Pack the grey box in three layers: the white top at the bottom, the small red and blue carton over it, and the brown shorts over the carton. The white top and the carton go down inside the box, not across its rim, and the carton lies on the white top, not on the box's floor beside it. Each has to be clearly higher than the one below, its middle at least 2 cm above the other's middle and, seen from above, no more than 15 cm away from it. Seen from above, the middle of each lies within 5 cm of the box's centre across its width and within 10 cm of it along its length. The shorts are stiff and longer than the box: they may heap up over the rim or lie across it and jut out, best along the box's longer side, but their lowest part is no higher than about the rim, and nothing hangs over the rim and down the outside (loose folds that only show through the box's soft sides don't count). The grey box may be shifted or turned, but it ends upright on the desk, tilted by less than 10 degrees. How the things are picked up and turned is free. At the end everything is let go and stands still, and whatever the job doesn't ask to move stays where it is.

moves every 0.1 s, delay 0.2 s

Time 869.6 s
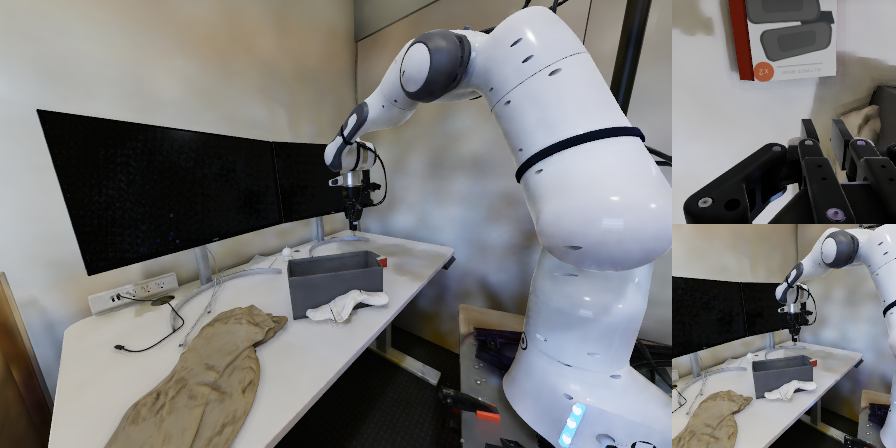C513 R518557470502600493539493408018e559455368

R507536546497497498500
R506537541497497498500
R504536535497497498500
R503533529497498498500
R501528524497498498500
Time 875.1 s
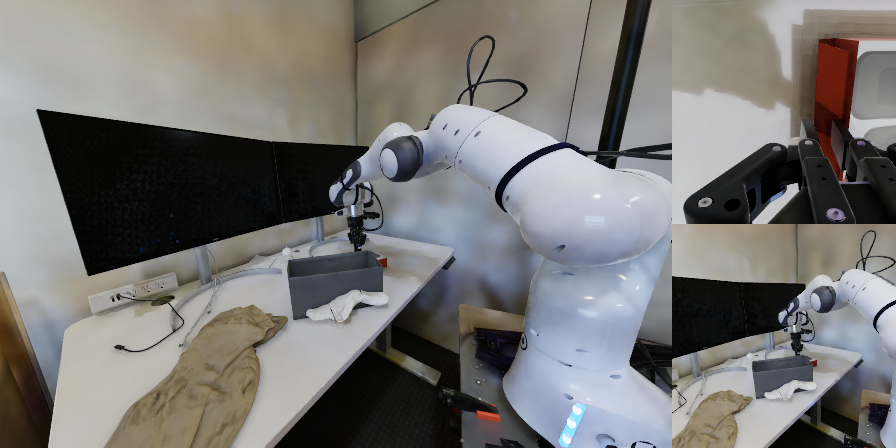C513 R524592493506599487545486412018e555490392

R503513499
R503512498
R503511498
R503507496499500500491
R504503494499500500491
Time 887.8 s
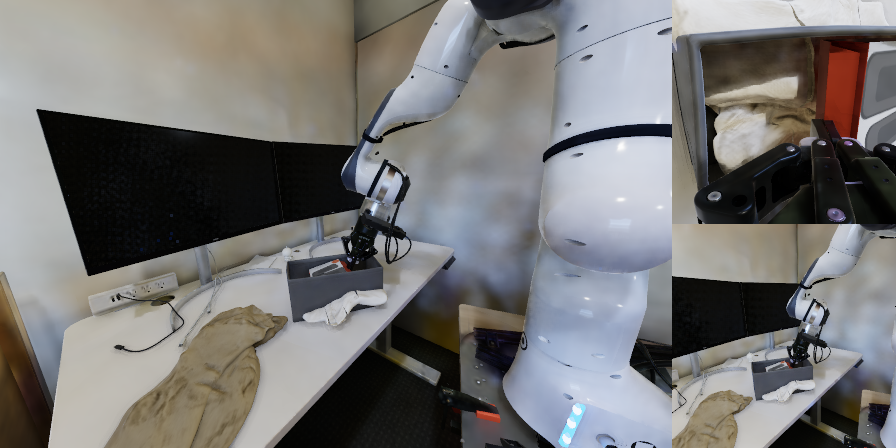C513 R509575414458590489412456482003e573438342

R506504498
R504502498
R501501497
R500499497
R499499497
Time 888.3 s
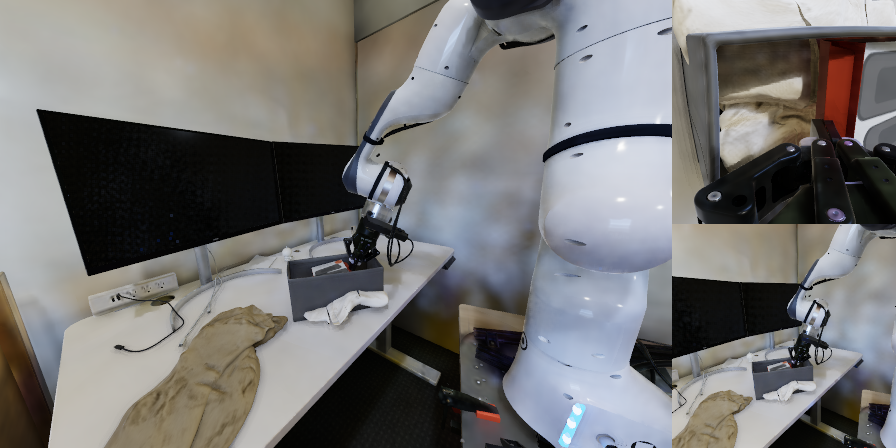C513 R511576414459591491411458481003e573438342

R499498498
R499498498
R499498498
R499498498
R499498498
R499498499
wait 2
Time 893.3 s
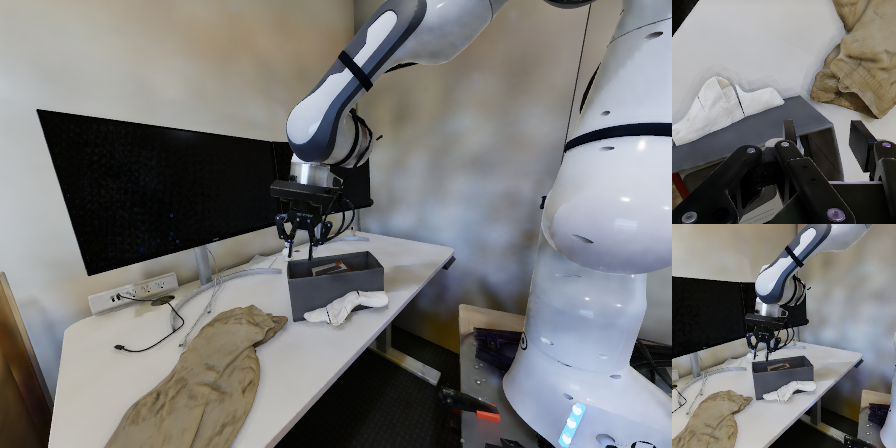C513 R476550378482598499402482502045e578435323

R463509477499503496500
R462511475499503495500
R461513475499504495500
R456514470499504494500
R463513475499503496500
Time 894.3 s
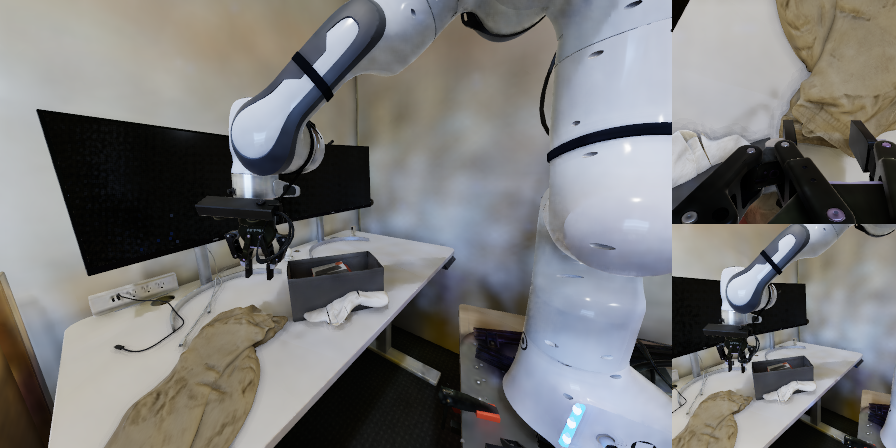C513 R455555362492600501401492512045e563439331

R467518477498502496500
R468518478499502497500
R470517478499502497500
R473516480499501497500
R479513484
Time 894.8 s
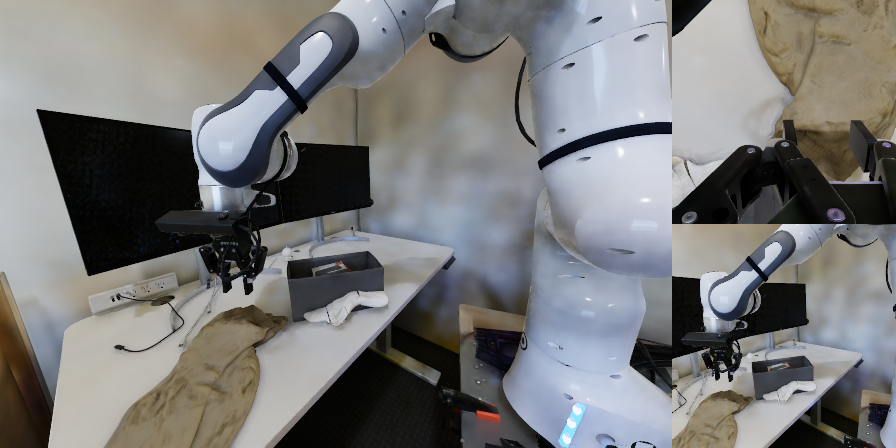C513 R446560356497600501401497516045e554443335

R481511487
R484511488499501499500
R485510488
R485511487
R485511487499500498500
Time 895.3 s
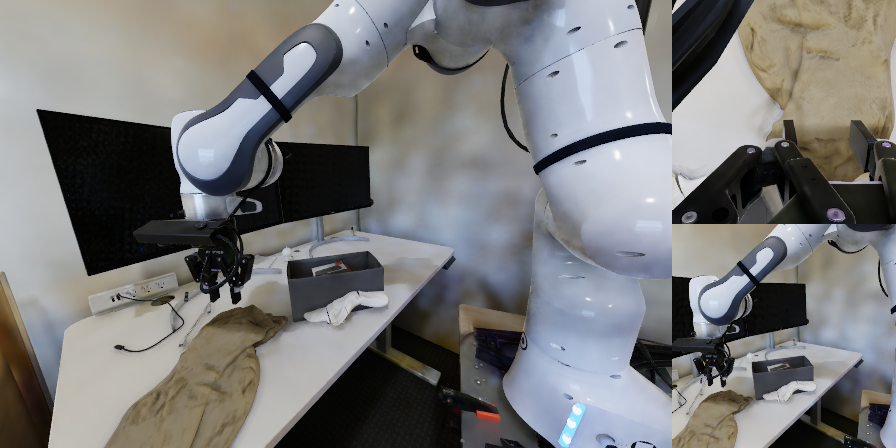C513 R441562352499600500402499518045e549446337

R485511487
R486510488
R488509490
R490507492
R492506493
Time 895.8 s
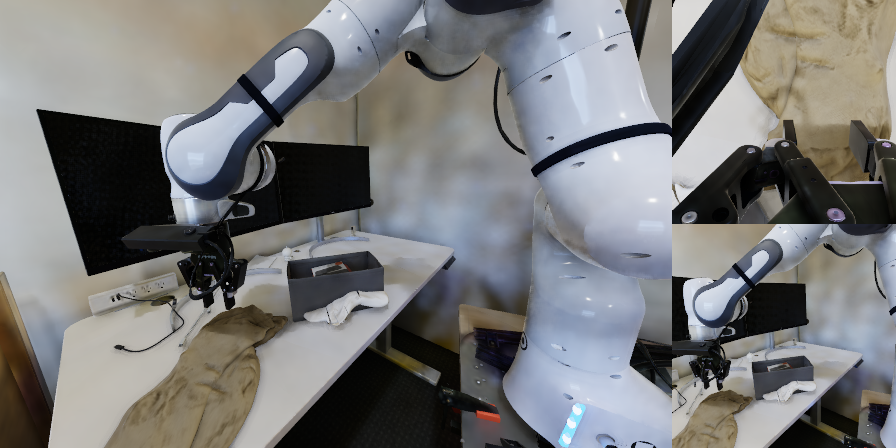C513 R438564350500600500402500519045e546448338

R493506493
R494505493
R495504495
R497502498
hold
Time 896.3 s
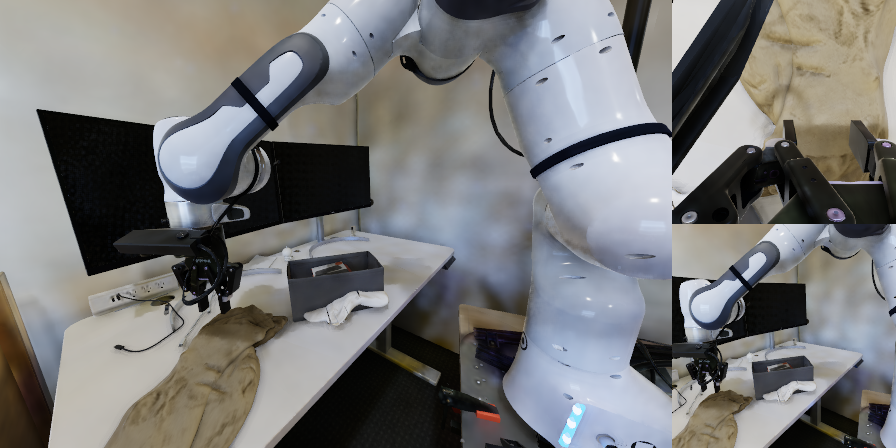C513 R437565349500600500402500518045e545449338

hold
R501499501
hold
hold
hold
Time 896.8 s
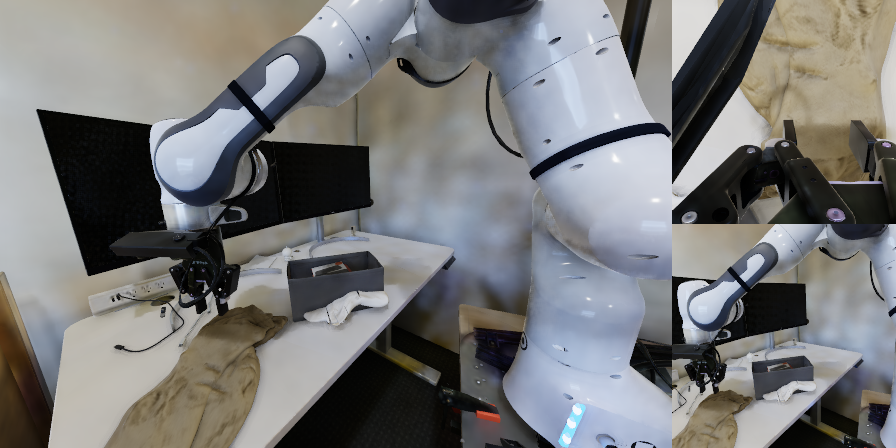C513 R436566348501600499402501518045e543450338

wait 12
R502507500
R502515500501501500500
R502529500
R500542500
R497539501
R495543501500502502500
R494540502500503502500
R493537502500503502500
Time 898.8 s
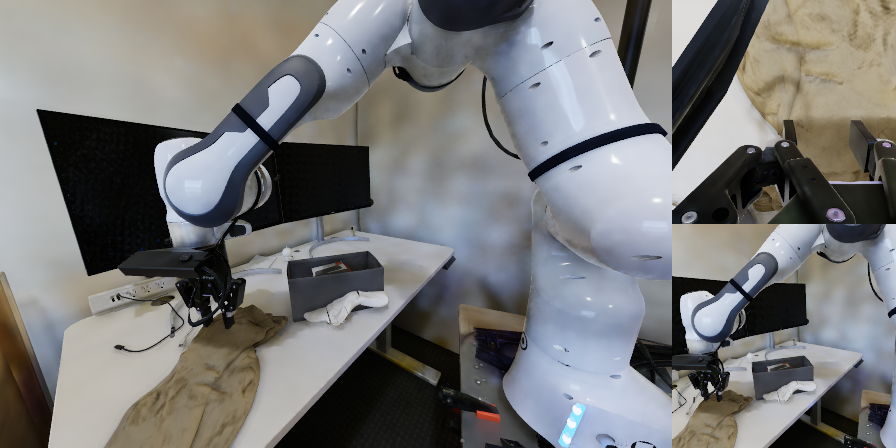C513 R438575348502600500402502518045e541452339

R493534501500502502500
R493529501
R493525501
R493521501
R493516501
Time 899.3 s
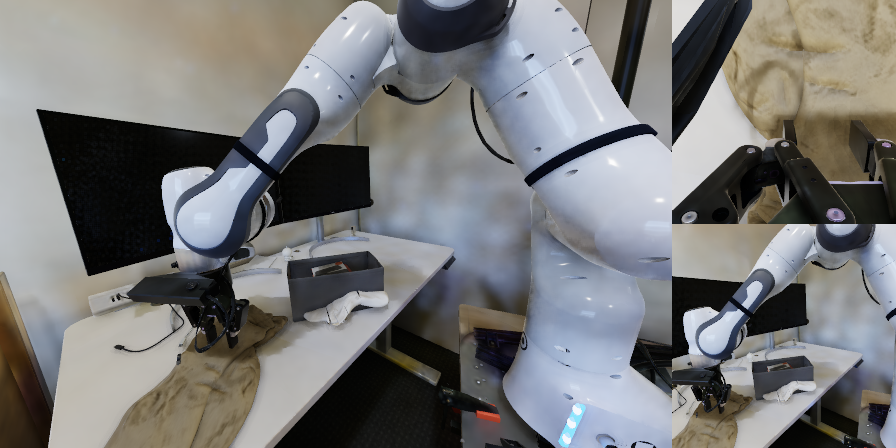C513 R438586348502600500402502519045e537456341

R493515501
R493515501
R493516501
R493517501
R493515501
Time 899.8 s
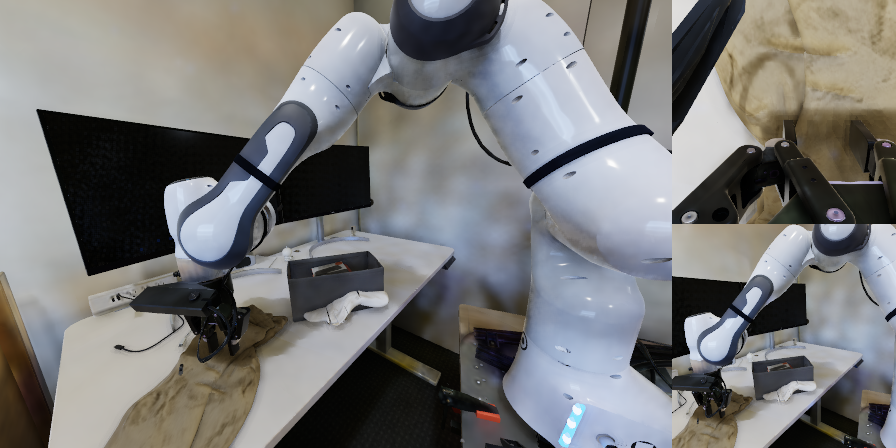C513 R438590348502600500402502519045e535457341

R493512501500502502460
R493509502500502502460
R493507502500502502460
R492506502500501502470
R493506501500501502480
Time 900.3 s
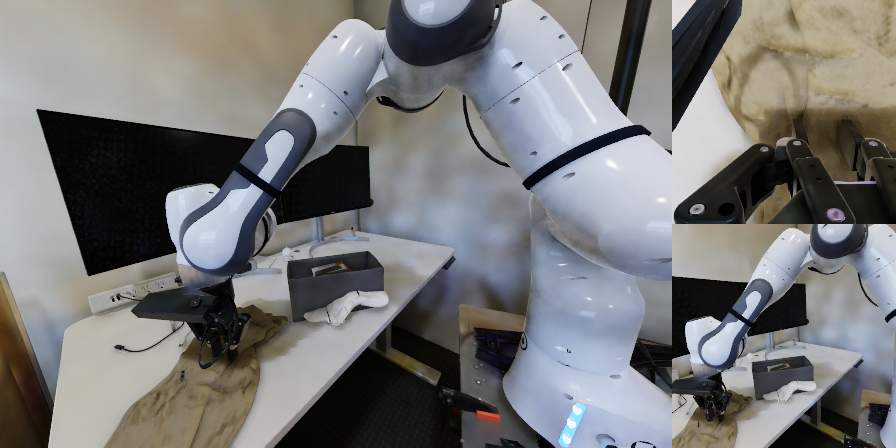C513 R438592348502600500402502520026e534458342

R494506501500501501489
R495506501500501501495
R495505501
R496505500
R496505500
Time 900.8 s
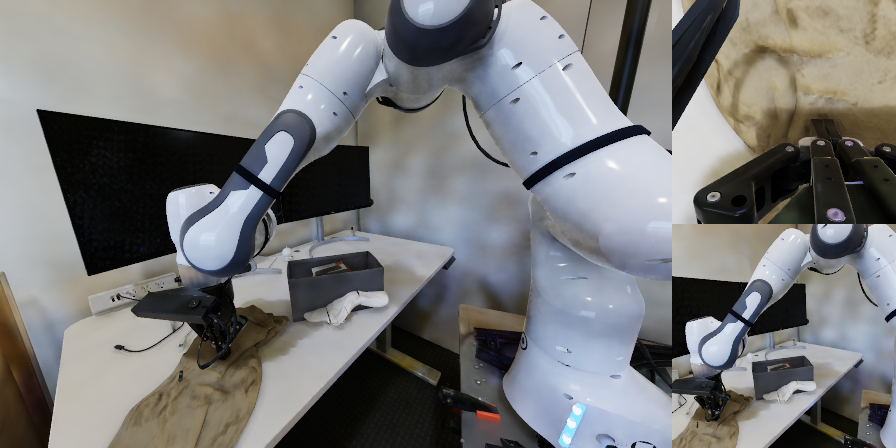C513 R438592348501600500402501520004e534459342

R496505500
R497505500
R497505500
R497505500
R497505500
R497505500
R497505500
R497505500
R497505500
R497505500
R497505500
R497505500
R497496500
R497486500
R497465500
R498445500
R501426499499503500498
R504413497499506499498
R507430495499505499498
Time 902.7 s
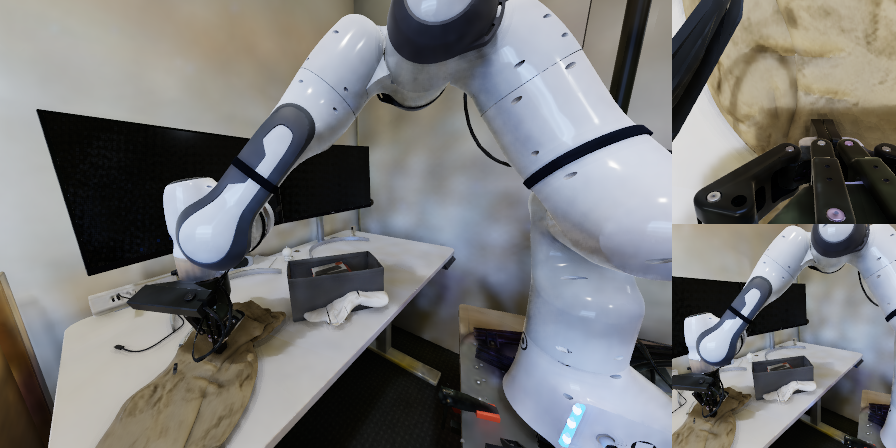C513 R435587350500600501402499522003e535457341

R509430495499506498498
R510431494498508498498
R518436503497513498498
R526439512497517499498
R536457522498519499498
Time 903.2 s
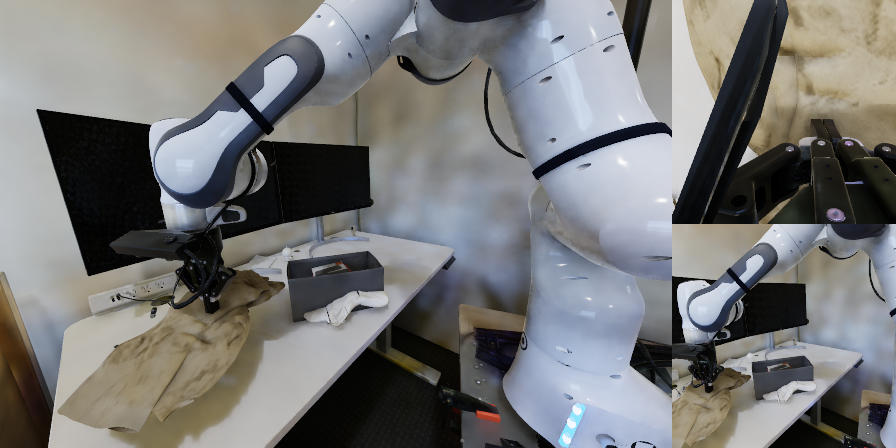C513 R435564350499600502405499530003e544449336

R543473529498519499498
R547487528498518498498
R550493527498518498498
R549494526498518499498
R547492524498517500498
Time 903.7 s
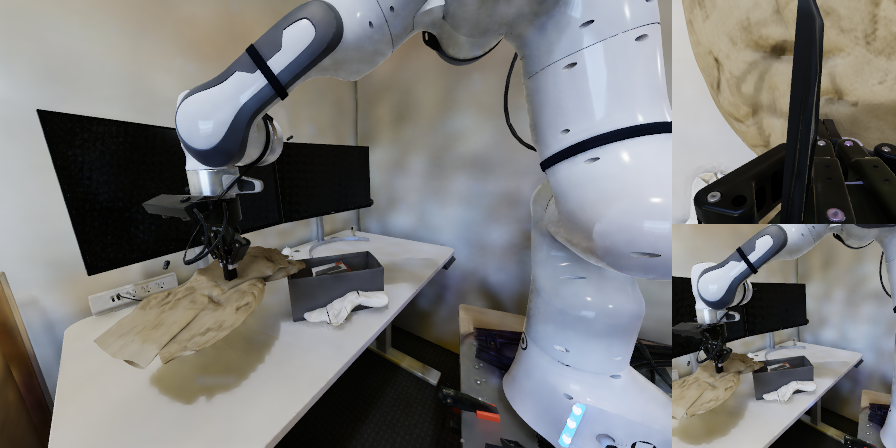C513 R443553361500600501414499551003e553444335

R546491525498517501498
R545491525499518502498
R544492525499518502498
R544492525499518502498
R544492525499518502498
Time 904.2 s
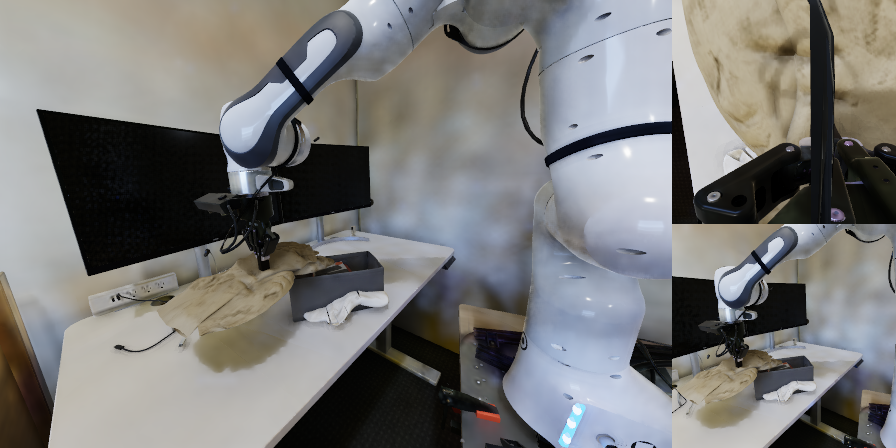C513 R457554373502600501427501568003e559441335

R542492524499517502498
R542493524499517502498
R541493524499518502498
R540493523499518502498
R540493523498518502498
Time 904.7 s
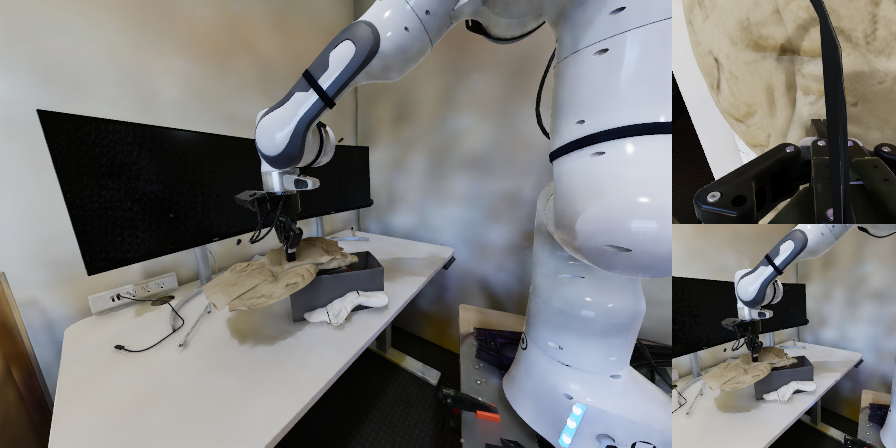C513 R471554386502600501444500583003e565438334

R540493523498518503498
R539493523499517503498
R537493521499516503498
R533493517499514502498
R527493512499513502498
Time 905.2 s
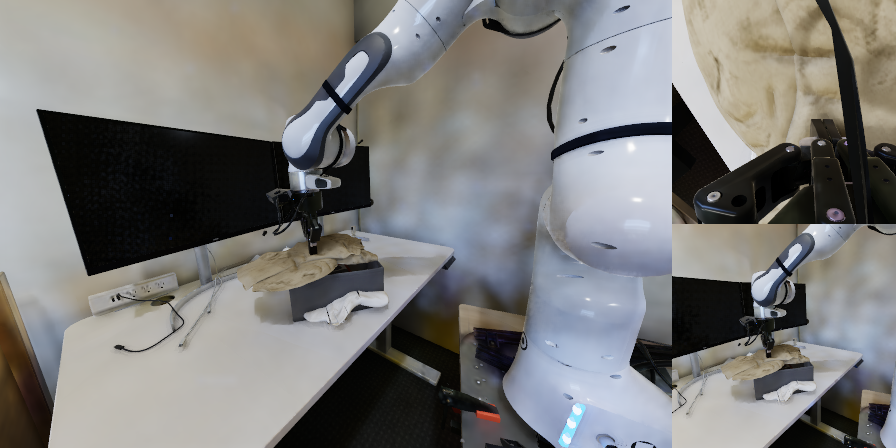C513 R484554399502600501464500593003e570437335

R522493509499511502498
R518493505499509503498
R513493501499505503498
R512492499499504503498
R511492498499504502498
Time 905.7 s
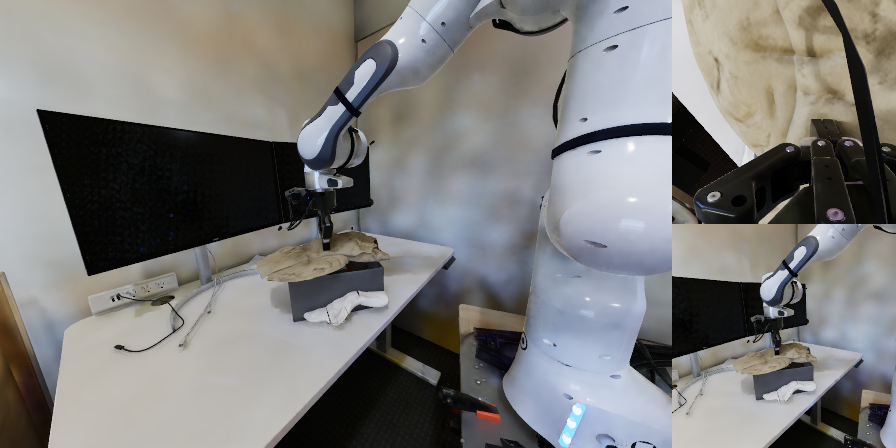C513 R492555406502600501477500597003e572437335

R511492498499504502498
R511492499499504502498
R512493500499504502498
R512493500499504502498
R510492498499503502498
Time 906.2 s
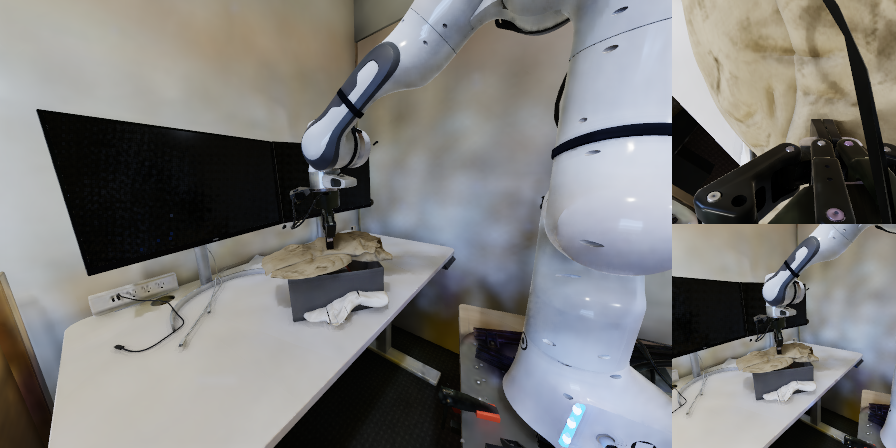C513 R495555408502600501482500598003e573437335

R507492495499502502498
R505492493
R504492492
R504492492
R504492492
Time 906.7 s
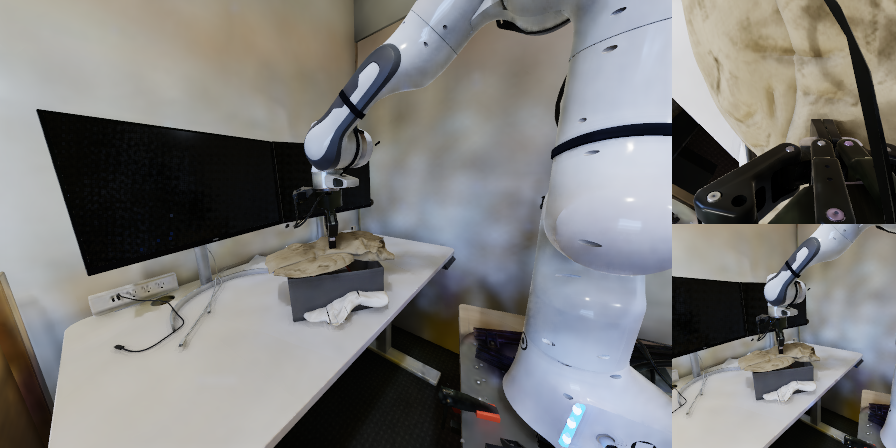C513 R496555410502600500485500599003e573437335

R504493493
R504494494
R503497496
R501499498
hold
R499502501
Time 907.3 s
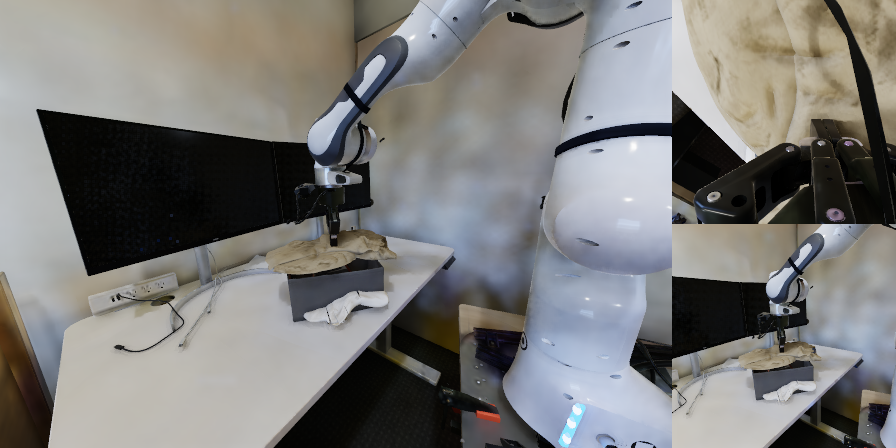C513 R497552408500600500486500599003e576436333

R499502501
R499502501
R499502501
R499502501
R499502501
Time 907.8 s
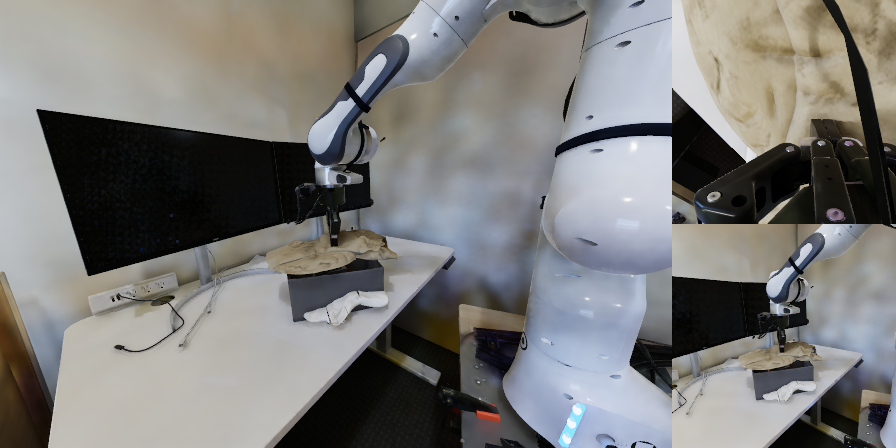C513 R498552408500600500485500599003e576436333

R499501501
hold
R499500502
R498499502
R498499502
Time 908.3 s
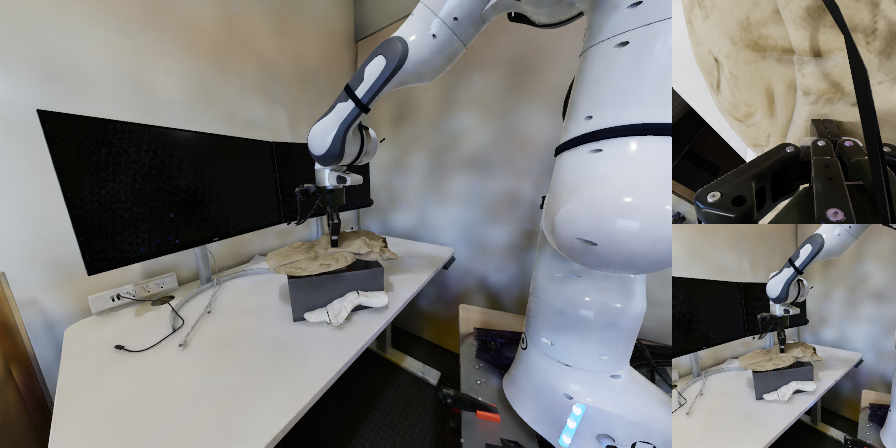C513 R498553408500600500485500599003e576436333

R498499502
R499499501
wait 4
R500507500
R500512500
R500516500
R499514501
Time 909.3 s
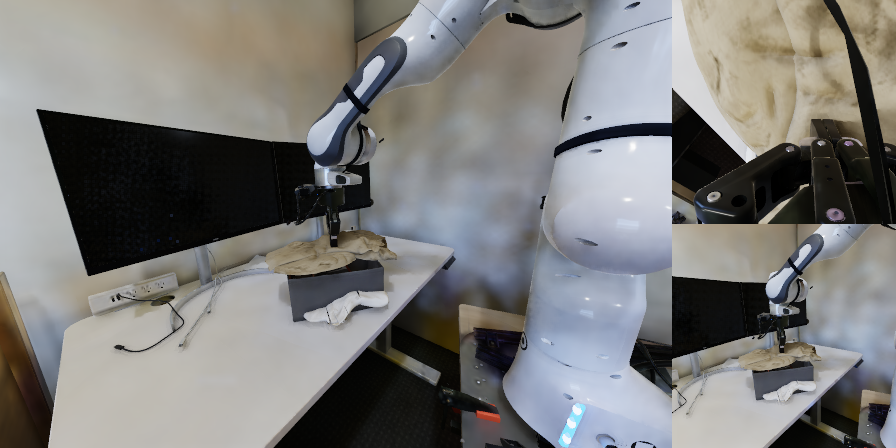C513 R497553408501600499485501599003e575436334

R498513502
R498511502
R498511501
R499511501
R499512501
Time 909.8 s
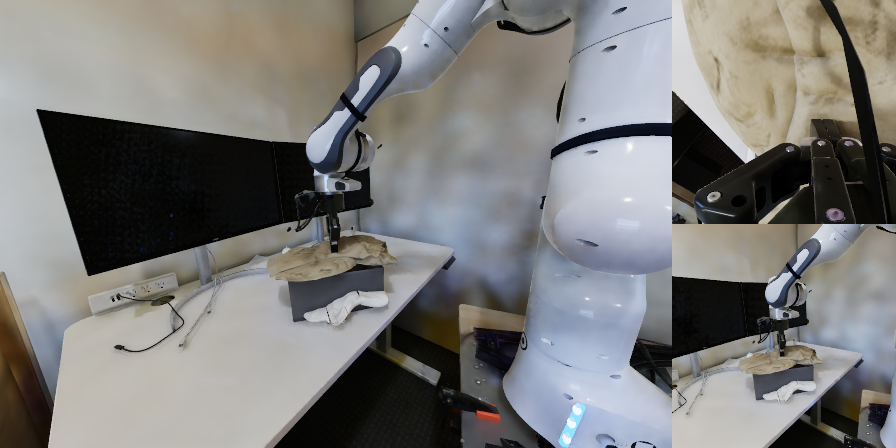C513 R498557408502600498485502599003e573437336

R500512500
R500509500502500502524
R500506499502500502524
R501505499502500502521
R501505498502500502511
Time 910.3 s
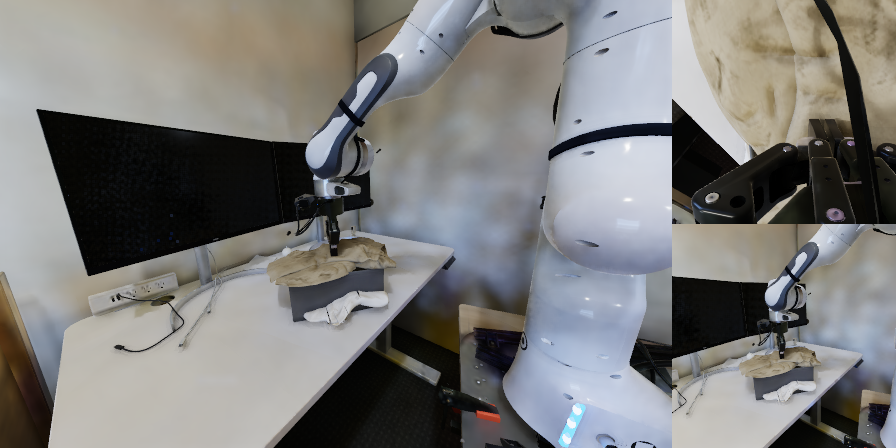C513 R497560409502600498485502599011e572437337

R502505498
R502505498
R503504497
R503503497
R502500497
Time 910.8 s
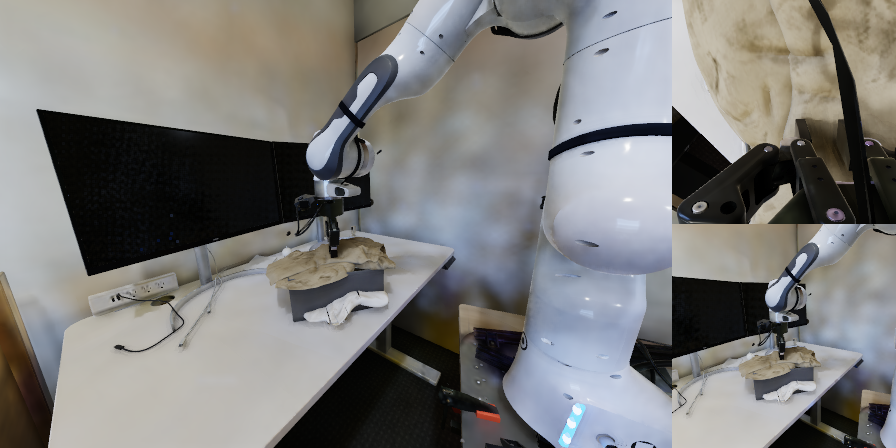C513 R497561409501600499485501599027e572437337

R502499497
R502499497
R502499498
hold
hold
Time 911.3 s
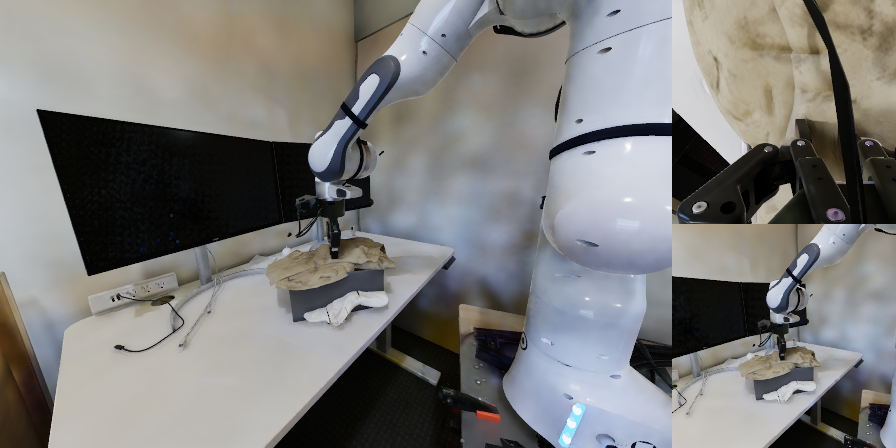C513 R497561408500600500485500599027e572437336

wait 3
R499491500
R499482500
R500465499
R502451498
R508440492
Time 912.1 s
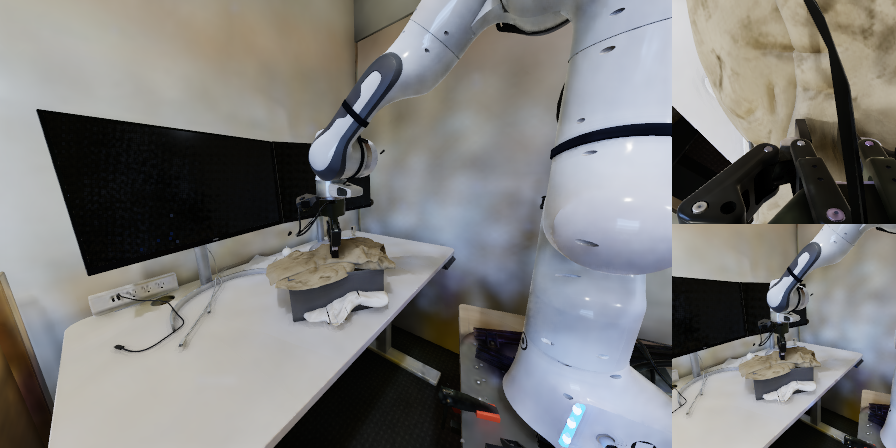C513 R497560408500600500485500599027e574437335

R515435486
R522438479
R527441474
R526453476
R524464478
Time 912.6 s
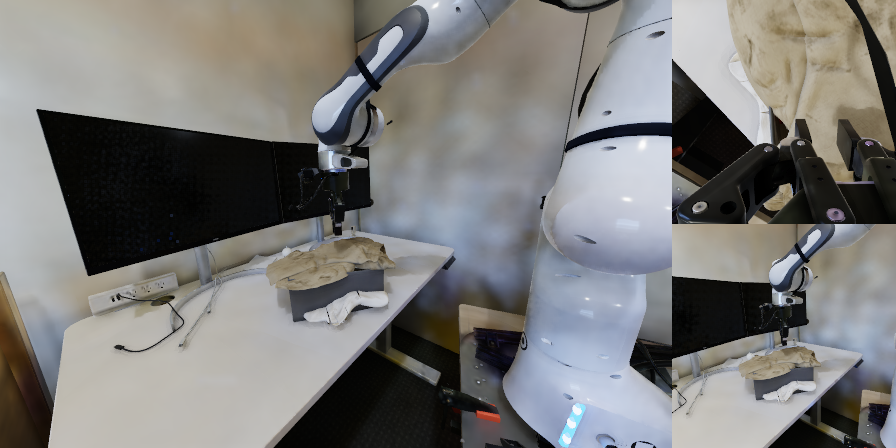C513 R501540404500600500485500599027e583434326

R517480486
R511491492
R506498497
R503501499
R502501500
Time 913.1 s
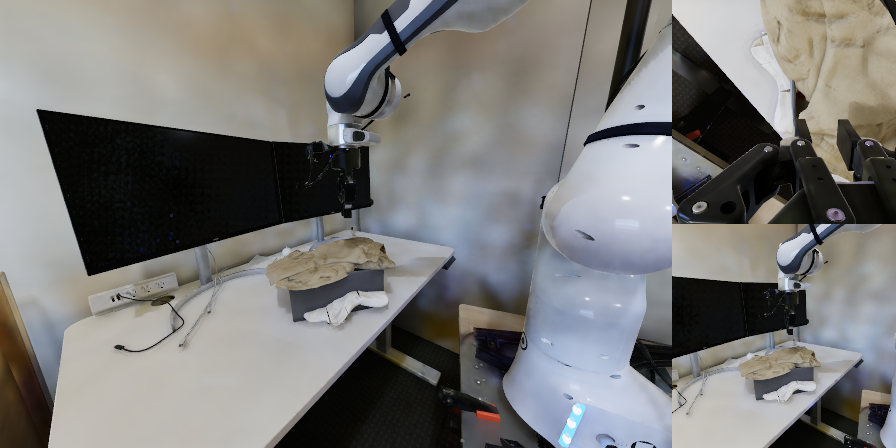C513 R507528398499600501484499599027e593434317

hold
hold
hold
R500499502
R500499503
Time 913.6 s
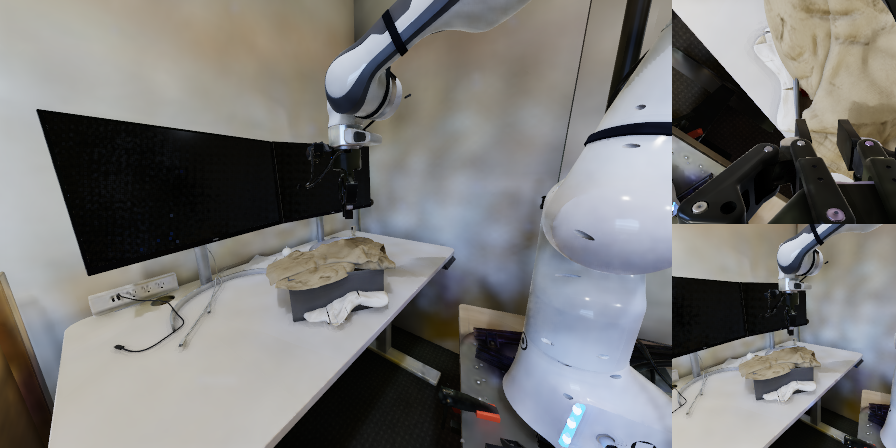C513 R508529397499600500484500599027e593434317

R499499503
R499499503
R499499503
R499499503
R499499502
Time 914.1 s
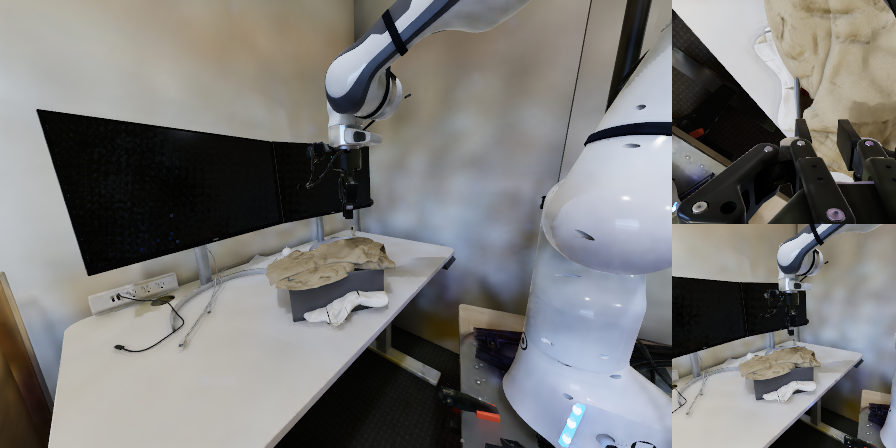C513 R508529397500600500485500599027e593434317

hold
hold
hold
hold
hold
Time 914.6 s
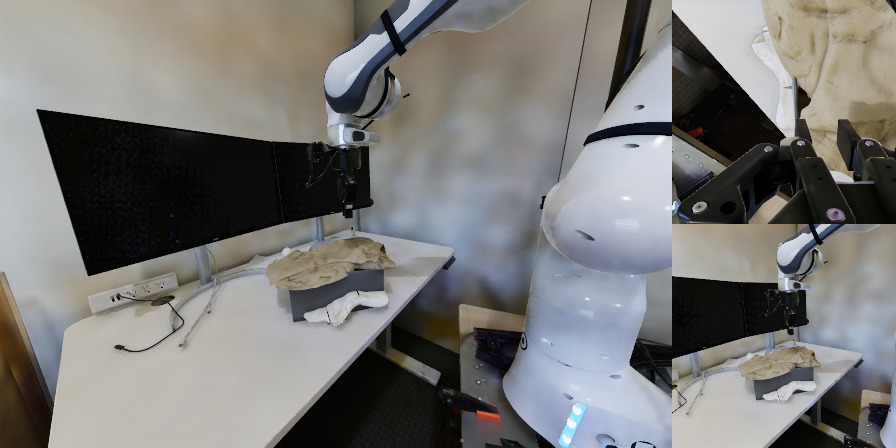C513 R508529398500600500485500599027e593434317

hold
hold
hold
hold
hold
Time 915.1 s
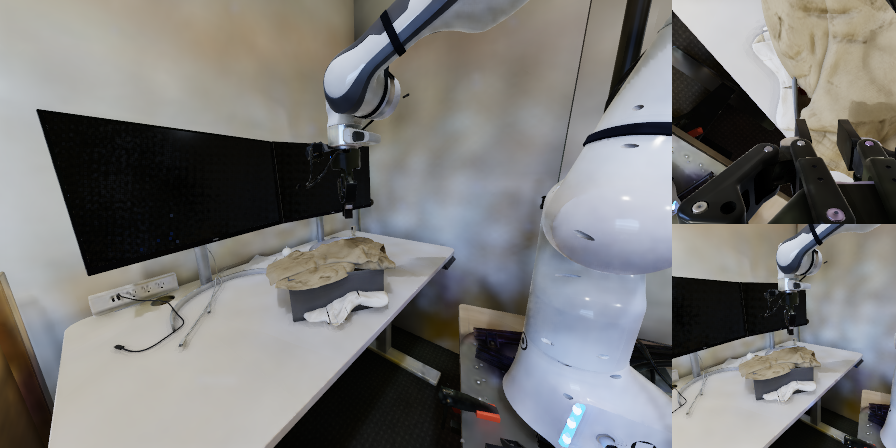C513 R508529398500600500485500599027e593434317

hold
hold
hold
hold
hold
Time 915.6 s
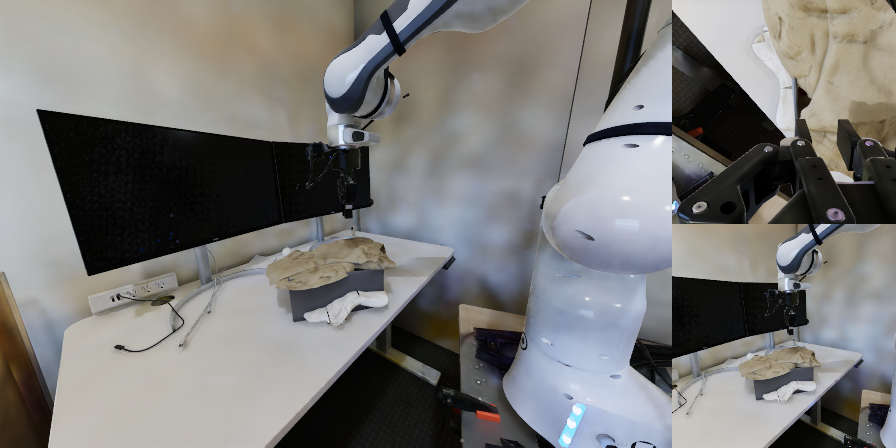C513 R508529398500600500485500599027e593434317

hold
hold
